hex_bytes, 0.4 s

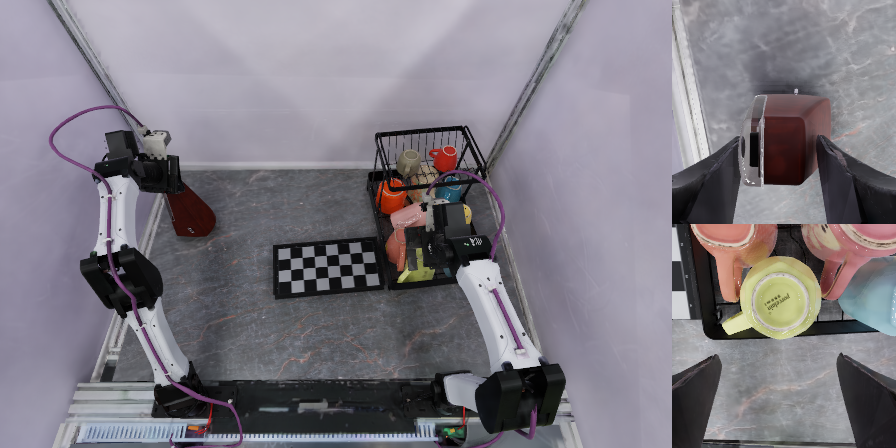R 235 801 398, -1 85 53, 99 -4 10, 87. L -462 793 623, 10 76 64, 99 -3 -11, 53. Camera 981, 0 85 53, 100 0 0

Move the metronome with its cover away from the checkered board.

8008008008008008000007B67488CB8328347E495D
